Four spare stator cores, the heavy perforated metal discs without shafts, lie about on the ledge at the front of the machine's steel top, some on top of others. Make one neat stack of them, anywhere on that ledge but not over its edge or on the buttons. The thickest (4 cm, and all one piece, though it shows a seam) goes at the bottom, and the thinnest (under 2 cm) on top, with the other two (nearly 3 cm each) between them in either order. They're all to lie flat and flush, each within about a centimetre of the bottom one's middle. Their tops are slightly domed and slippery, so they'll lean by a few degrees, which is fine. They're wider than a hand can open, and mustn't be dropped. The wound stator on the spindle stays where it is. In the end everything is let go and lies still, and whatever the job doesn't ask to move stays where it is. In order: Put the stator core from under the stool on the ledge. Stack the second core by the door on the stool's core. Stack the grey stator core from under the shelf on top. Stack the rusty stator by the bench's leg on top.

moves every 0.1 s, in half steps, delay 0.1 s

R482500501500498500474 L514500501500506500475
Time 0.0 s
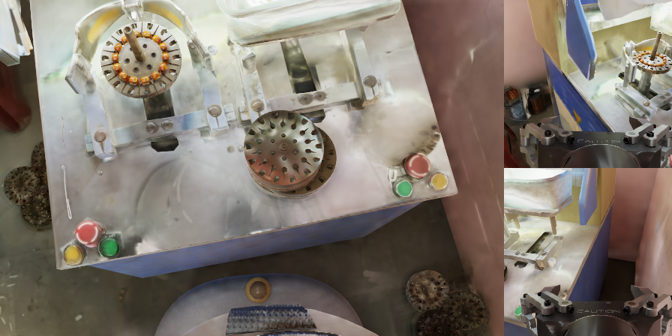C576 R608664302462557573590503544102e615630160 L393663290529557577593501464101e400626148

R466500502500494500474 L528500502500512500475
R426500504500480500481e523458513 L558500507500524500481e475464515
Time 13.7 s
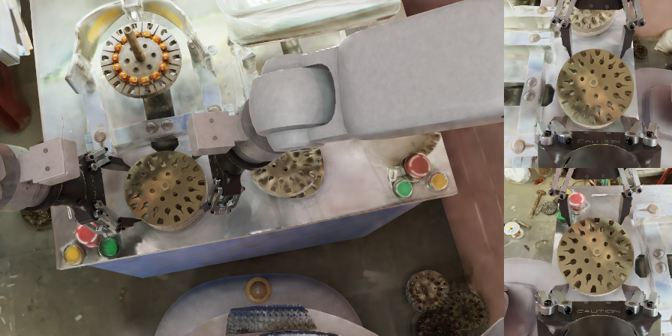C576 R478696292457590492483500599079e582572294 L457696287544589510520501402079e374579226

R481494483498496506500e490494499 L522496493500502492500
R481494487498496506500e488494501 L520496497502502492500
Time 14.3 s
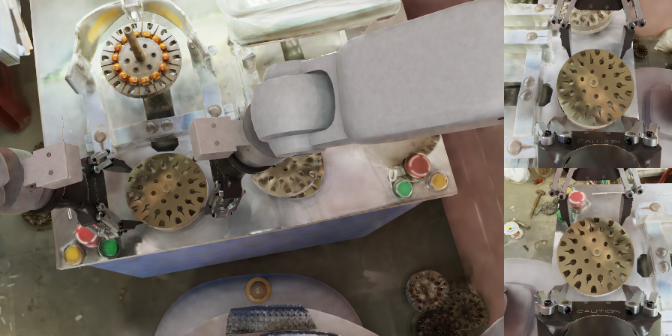C576 R478698291456590492483501598080e580571295 L458698287544589509520501402080e374579227

hold
hold
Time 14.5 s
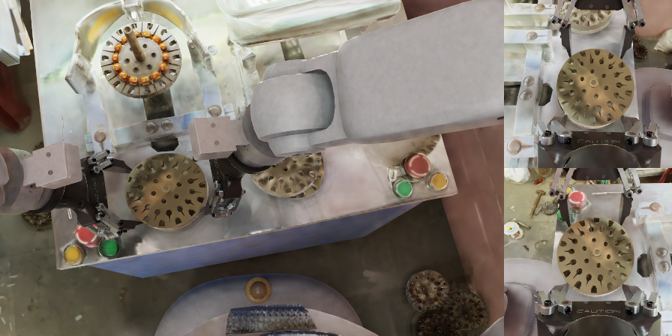C576 R478697291457590492483501598080e580571295 L457698287544589509520500402080e375579227

hold
hold
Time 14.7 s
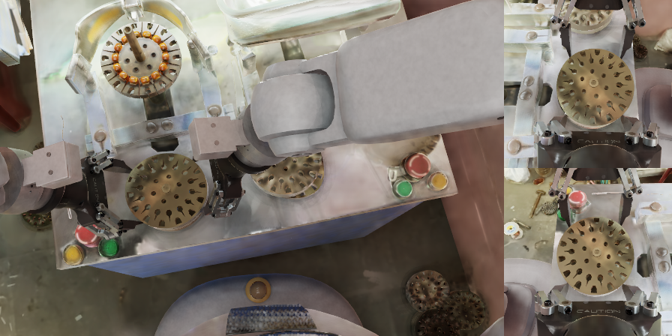C576 R478697291457590492483501598080e580571295 L458698287544589509520500402080e375578227

R500498500 L500498500
R506498500 L494498500
R510490501 L490488497
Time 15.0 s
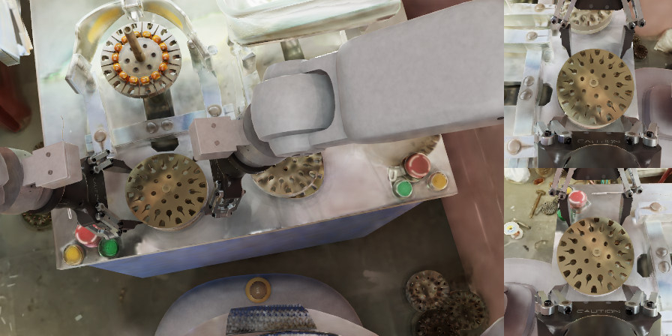C576 R478697291456590492482501598079e581571294 L457698287545589509519501402078e375578226

R514480501 L488480497
R512466503 L494466498
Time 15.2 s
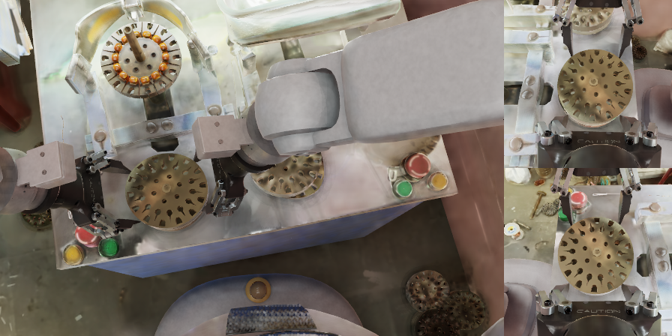C576 R479695291456589491482501598077e582570293 L456696287545589510520501402077e375577224

R510458503 L500456498
R533462512502498500500 L532462506500498498514
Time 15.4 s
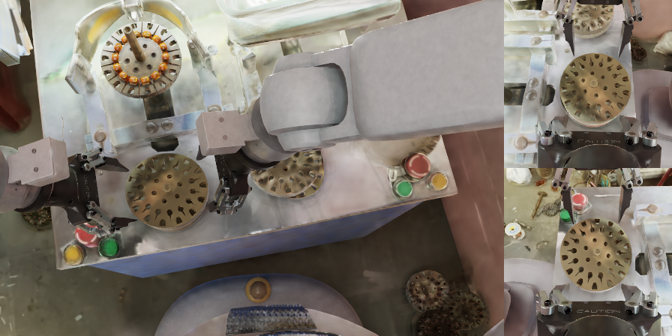C576 R481691292456589491482501598077e585568291 L456691287545589510520501402077e375576222

R563474522502496498500e545470457 L561474514502496496500
R600490536500494496500e565482450 L599488522502496494496
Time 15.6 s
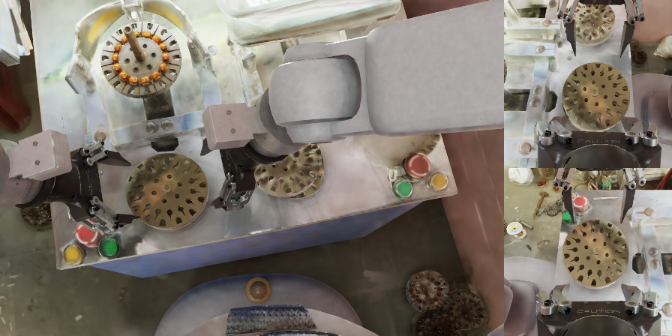C576 R486688293456590491480500598077e589565287 L462688289546588511522501402087e376575225

R622498543500492496500 L623496529502496494489e535480624
R633506550500494496500 L633504530502496494490e558472646
